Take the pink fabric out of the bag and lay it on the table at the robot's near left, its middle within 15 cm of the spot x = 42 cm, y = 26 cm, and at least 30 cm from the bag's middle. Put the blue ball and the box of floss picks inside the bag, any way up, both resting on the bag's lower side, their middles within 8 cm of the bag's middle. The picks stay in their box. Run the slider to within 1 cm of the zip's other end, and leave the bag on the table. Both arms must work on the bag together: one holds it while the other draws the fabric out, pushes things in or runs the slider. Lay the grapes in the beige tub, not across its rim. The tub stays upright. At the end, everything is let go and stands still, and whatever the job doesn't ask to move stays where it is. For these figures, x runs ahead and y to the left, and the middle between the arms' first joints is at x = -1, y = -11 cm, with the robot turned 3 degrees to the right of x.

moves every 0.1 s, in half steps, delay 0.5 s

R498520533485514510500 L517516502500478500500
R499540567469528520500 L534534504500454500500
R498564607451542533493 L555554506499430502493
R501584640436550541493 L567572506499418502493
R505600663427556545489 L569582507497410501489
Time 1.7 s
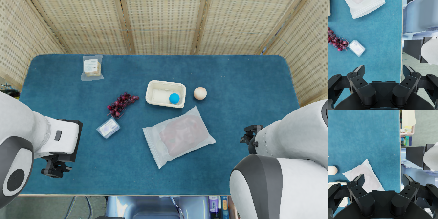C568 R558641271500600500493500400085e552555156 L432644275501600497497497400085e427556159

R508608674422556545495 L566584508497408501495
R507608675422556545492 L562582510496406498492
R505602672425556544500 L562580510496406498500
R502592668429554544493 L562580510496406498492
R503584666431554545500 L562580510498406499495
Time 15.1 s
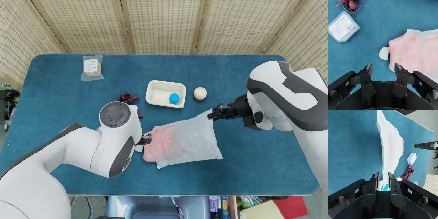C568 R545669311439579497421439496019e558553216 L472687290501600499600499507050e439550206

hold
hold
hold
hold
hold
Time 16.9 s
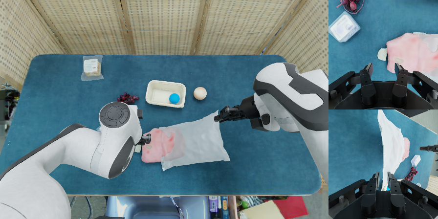C568 R552671310441580497420441494018e559554217 L472686290501600500600499507050e439550205

R497498501
R496498500
R496498500
R496498498
R496498498
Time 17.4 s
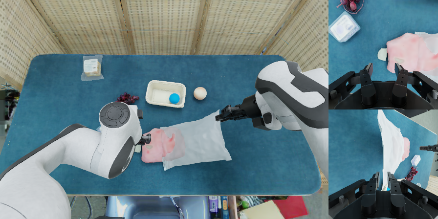C568 R553671311440580496420440495018e559554218 L472686290501600500600499507050e439550205

R496500498
hold
hold
hold
hold
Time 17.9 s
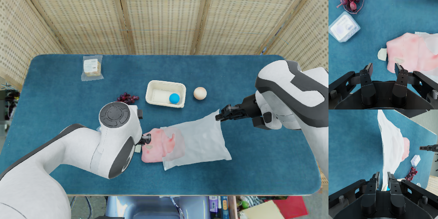C568 R553671311440580496420440494018e559554218 L472686290501600500600499507050e439550206

L526514507
L552526514
L551526515
L553542519
L543554521497500494500
L531548518497498494500
L526552516496498491500
L517552516496500491500
L511548517497500494500
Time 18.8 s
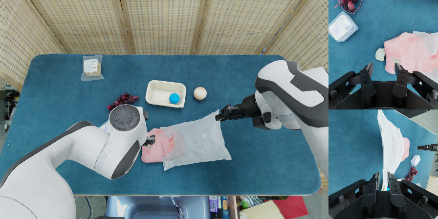C568 R553671311440580496420440494018e559554218 L476688290497600501600503506050e439551209

L510540515498500495500
L513534514
L516530513
L514530512
L514530512
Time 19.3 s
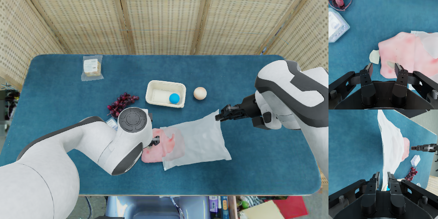C568 R553671311440580496420440494018e559554218 L478696291498600501600502506050e436553219

L514530512
L514532512
L513526514
L511522513
L511516513
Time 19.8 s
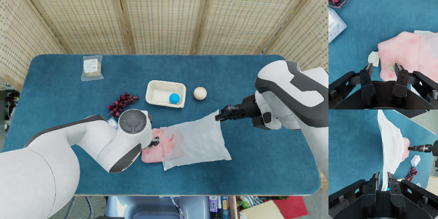C568 R552671311440580496420440494018e559554218 L478700291498600501600502506050e434555224

L511514513
L511512513
L511512513
L512512511
L511512508
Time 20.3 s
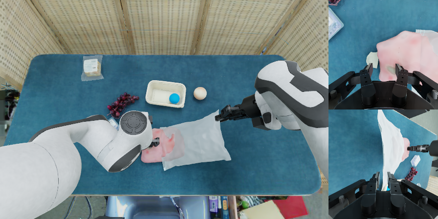C568 R552671311440580496420440495018e559554218 L478703291498600500600502507050e433556227

L509508505
L507506504
L506504501
L506502501
L504500500
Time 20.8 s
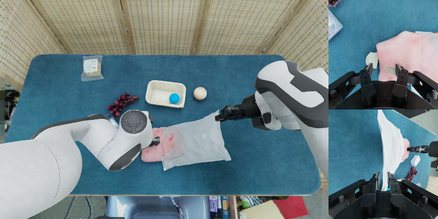C568 R552671311440580496420440495018e559554218 L479704292499600500600501507050e433556229

hold
L502496501
L502496501
L500496500
L500496500
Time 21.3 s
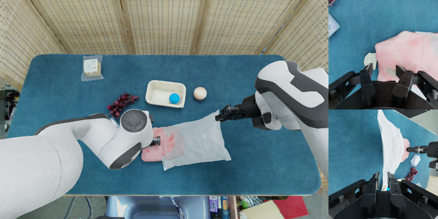C568 R552671311440580496420440495018e559554218 L480705292500600500600500507050e433557230

L500496500
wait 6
L500496500500500500460
L500496500500500500460
L498496499500500500460
L491500495499498502465
R503500499 L490502493497498501471
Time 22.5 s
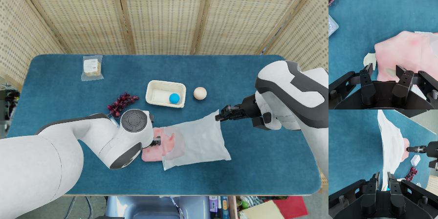C568 R552670311440580496420440495018e559554218 L480705292500600500600500507050e433557231

R505500498 L489508487495498502476
R505500498 L490512485495498502482
R505500498 L490512485495498502483
R504500500 L490512485495498502483
R504500500 L490510488
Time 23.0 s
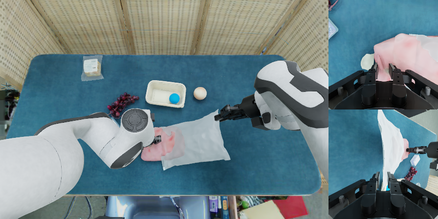C568 R552671311440580497420440495017e559554218 L481703294501600502600499506017e433557230

R504498500 L490510488
R504498500 L490510488
R504498500 L490510488
R504498500 L490510488
R504498500 L490510488
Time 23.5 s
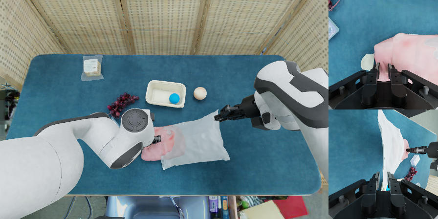C568 R552671311440580496420440495017e559554218 L481703294501600502600499507017e433557230

R504498500 L490510488
R504498500 L490510488
R504498500 L490510488
L490510488
L490510488
L490510488
L490510488
L490510488
L490510488
R518522500499498511490 L473490488
R533546502497498523490 L455468487
R547574505495500536490 L439444488
R555598515495502545490 L427420493
R554614526495502549490 L431390502507506504490
R548622534495502552490 L438368506511506506490
R537618537495502547490 L450352505511508508490
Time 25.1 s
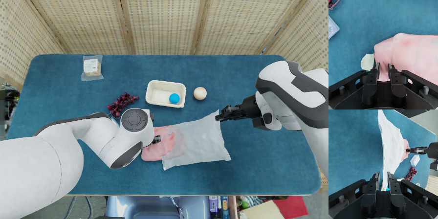C568 R554671310438579496422438494017e561556220 L480703293501600500600499509017e434556227

R530614538496502546490 L457344505511508508490
R515588540498502535490 L465338502512506507490
R505564539499502527490 L475334505512506504490
R498544538501502519490 L485324508510506503490
R495530536502502514490 L492316507509508500490
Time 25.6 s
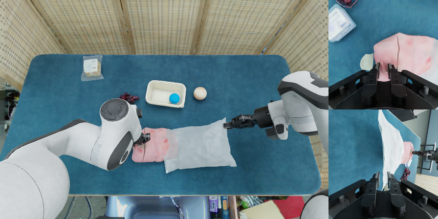C568 R564687307420559494441419496017e570566235 L471689291503600495599497510017e436551211

R494526533502504514490 L461336505509512500490
R496528529502504514490 L425362501508514497490
R499532529502506517490 L383412495508518497490
R499536527502506517490 L356450490506520497490
R498530526502506514490 L339478488507520499490
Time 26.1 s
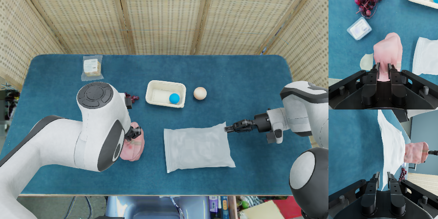C568 R568699308412547491454412497017e579580247 L465663291499600496599501510017e442550188

R497524528501506512490 L329492485505520503490
R494516529502506510490 L326492483506522505490
R494512529503506508490 L327488486507522508490
R493510526502506505490 L328490487509522509490
R493510526502506505490 L329492489509522509490
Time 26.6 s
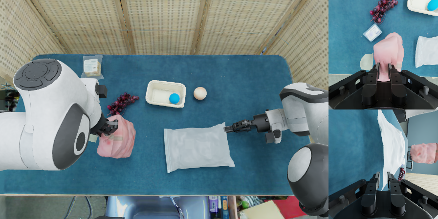C568 R568702308410542491458409497017e581584249 L446648290503600497600497503017e442551177

R496510520502504505490 L356524494510520507490
R497510514 L383556499507516508490
R499506506 L419590507505514507490
L446612512503512508490
L448618518503510506490
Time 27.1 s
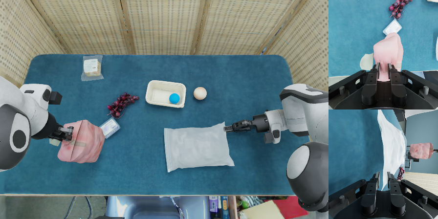C568 R568703310409540493460408497017e582587251 L415650286504600496600496493017e440551177

L440614520503510506490
L418604523503510506490
L403596526503508506490
L395590528503508506490
L394590530503508506490
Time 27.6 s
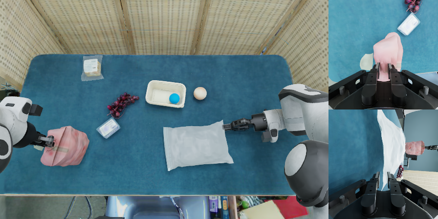C568 R568705312408538494462407498017e583589252 L401666285503600498599497490017e435549185

L404578533502510505490
L415566537503510504490
L427554536503510504490
L431546536503510506490
L435540534505510507490
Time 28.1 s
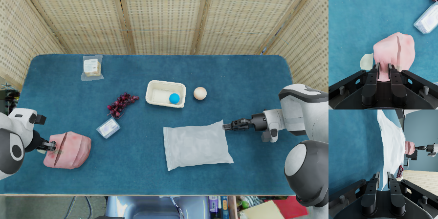C568 R568705312408538494462407497017e583589252 L389686285502600499599498490017e425549203

L438540533505510507490
R499500497 L448524529506510505490
R498502495 L461510527504510505490
R498502495 L469498524504510505490
R498502495 L474496520504508505490
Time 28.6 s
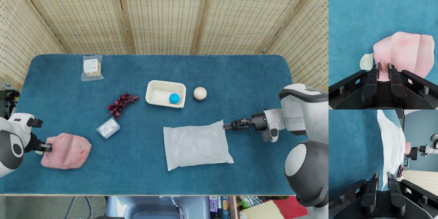C568 R568704312408538494462408497016e583589252 L379699286503600498599497490017e416553217

R498502495 L474496520504508505490
R500502496 L474496520504508505490
L476496519504508505490
L484498514503506504490
L491498509
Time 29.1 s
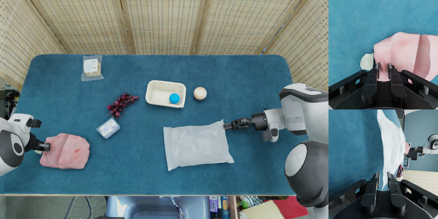C568 R568704312408538494462408497016e583589252 L375703288503600498599497490017e412555222

hold
hold
hold
L504498497
L504498497
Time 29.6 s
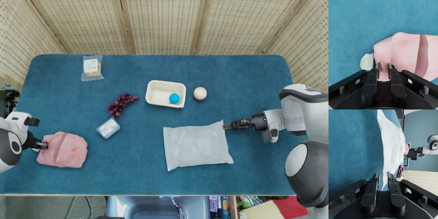C568 R567704312408538494462407497016e583589252 L372703290501600499599499486017e411555222

L504498497
L504498497
L504498497
L504498497
L504498497
L504498497
L504498497
L504498497
L504498497
L504498497
L504498497
R498500499500500500526 L504498497500500500533
R500500500500500500526 L504498497500500500533
R500500500500500500526 L504498497500500500533
R498498499499500502515 L503498499500500500523
R498496499 L502496501502500501512
R498496499 L501496503
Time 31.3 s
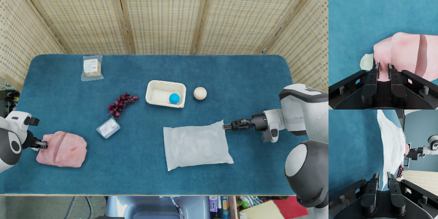C568 R568704312408538494462408497016e583588252 L372703290501600500599499486017e411556223

R517492502 L501462503
R535486502 L500430500
R548466503 L513390505
R555446506 L526362507
R540414505 L576382531
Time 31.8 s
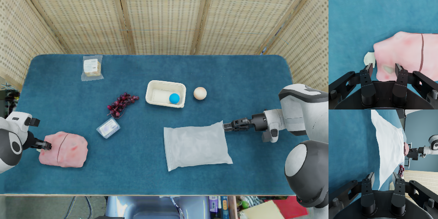C568 R568705312408539494461408497042e583588251 L372703290500600500599500486050e412555221

R523388503 L621416554
R483404489501498476489 L660460573
R450428474506496446489 L680496579497496496500
R410460453509494423479 L680514579496496495505
R378476436510494413488 L672516581494496495505
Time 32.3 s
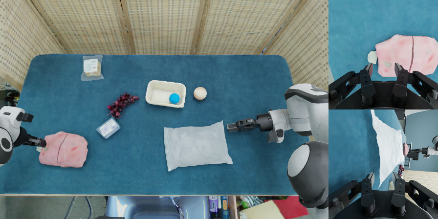C568 R574698311408539494461408497042e581583248 L376684293499600501599501484050e419551213

R363484421511494411478 L664516588494496495506
R365490413513494410488 L660516595494496495500
R385492417513496419482 L660518600494496495500
R403494427513498428492 L662520601493496496500
R444494452510502455493 L664522602493496496500
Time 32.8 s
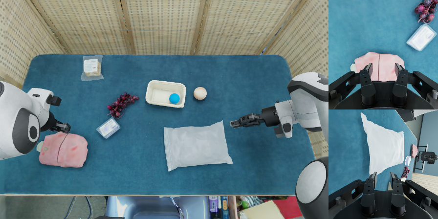C568 R565690309430571493430430490019e569567234 L409680305498600502599502483055e427550210

R479496475507504479500 L664522604493496496500
R507498495502506492500 L666524605492496498500
R522502505500508496500 L666524605492496498500
R520502508499508497499 L666524605494496499505
R514502507499508497499 L668526606494496499505
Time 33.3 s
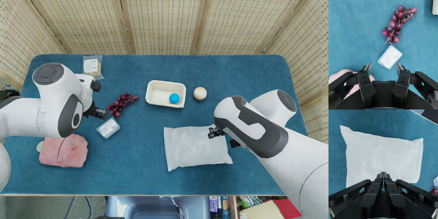C568 R544689297470595496407469481001e554553214 L438680318499600503599501483056e429553219

R510502507498506499499 L668526606494496499506
R503502506 L667526608493494501500
R500502504 L657536605493494501500
R497502505 L649546603493494501500
R497502505 L600572580495494502500
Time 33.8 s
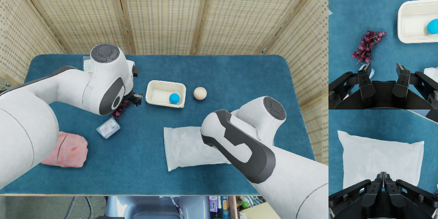C568 R545689295472596498406472481001e553551209 L469680333500600503598500482061e434560235

R497502505 L556594561495494502500
R499502506 L517582541495494502500
R500502504 L498558530496494503500
R500502504 L495530527
L499512524
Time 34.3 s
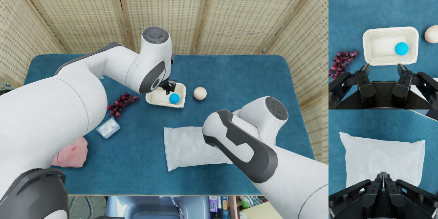C568 R545689295473596498405473483001e553551209 L499682347501600502598499482062e442572249

L501508519
L501510516
L500514513
L502516510
L502514505
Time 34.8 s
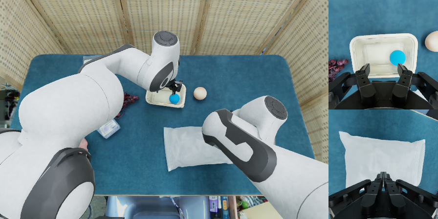C568 R545689296473596498405473483001e553551209 L502691350501600500599499483062e446580256

L502508501
hold
L498494499
L496492498
L496494498
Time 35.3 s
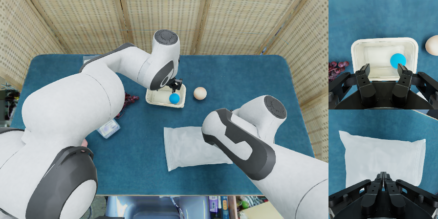C568 R545689296473596498405473483001e553551210 L502693352501600500599499484062e446582257

L497496496
L498498495
L498498495
L498498495
L498498495
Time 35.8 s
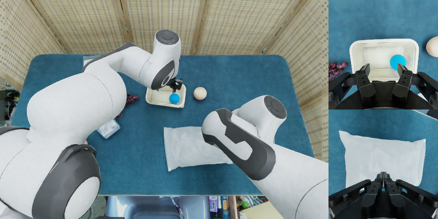C568 R545689296473596498405473483001e553551210 L502693353500600500599500485062e447583258

L498498495
L498498495
L498498495
L498498495
L498498495
L497498496
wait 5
L517506498500500500486
L533510493500498500486
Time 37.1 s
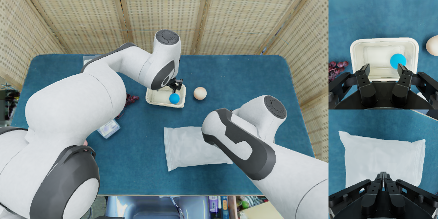C568 R545689296473596498405473483001e553551210 L502693352500600500599500484062e447582257

L549516488500496500472
L562520485500496500484
L566524485500496500471
L565528489500494500484
L553532498500494500480
L542534506501496498493
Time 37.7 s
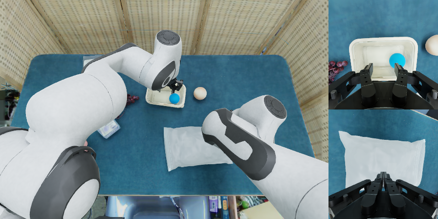C568 R545689296473596498405473483001e553551210 L504693351500600500599500485048e448582257

L529538518501498498494
L520540522
L516534526
L517526524
L506518528
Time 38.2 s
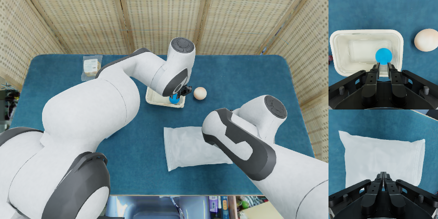C568 R545689296472596498405473483001e553551209 L513695345499600499599501487012e452583256

L496512529
L487510534
L481510533
L478508534
L474508532
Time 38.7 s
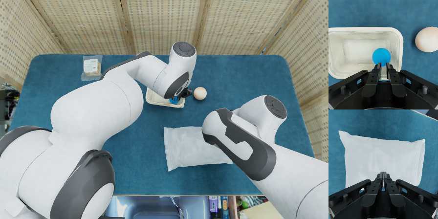C568 R545689296472596498405473483001e553551209 L514699345499600498599500488012e453585258

L475508530502504496500
L473508529502504496500
L483506523502504496500
L495506518503506495500
L504506514503506495500
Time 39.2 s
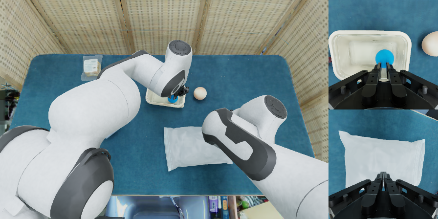C568 R545689296472596498405473483001e553551209 L509700348498600499599502490012e452585258

L508506511502506496500
L507496508500506496500
L507486508500506496500
L508480506500504496506
L509476505500504496506
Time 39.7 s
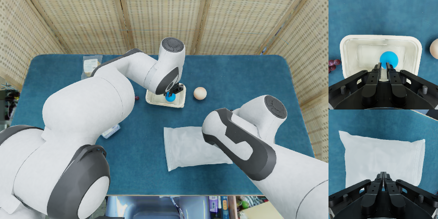C568 R545689296472596498405473483001e553551209 L504700351498600499600502491012e450585259

L510478503500504496521
L511484501499502497516
L513490498497502496530
L514492496497502496518
L514494494496502498530
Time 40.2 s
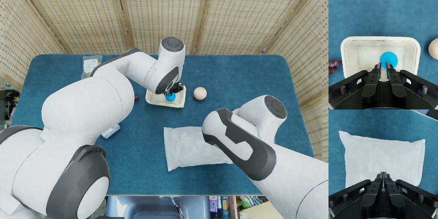C568 R545689296472596498405473483001e553551209 L505698352499600500599501489018e450585258

L517492493496502498519
L514492494496502498515
L514492496
L511494497
L511494497
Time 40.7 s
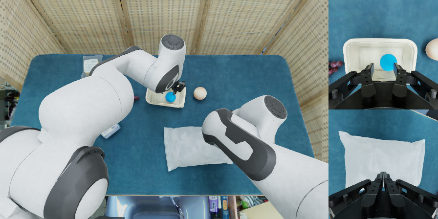C568 R545689296472596498405472483001e553551209 L505696352499600501599501489049e450584258

L511494497
L511494497
L510494498
L509496500
L506498501
L504502500
L503504499
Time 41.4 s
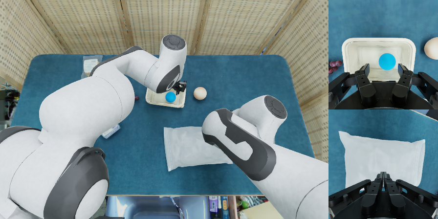C568 R545689296472596498405472483001e553551209 L506696351499600501599501488064e450584258

L502504501
L502504501
L499504502
L499504502
L499504502
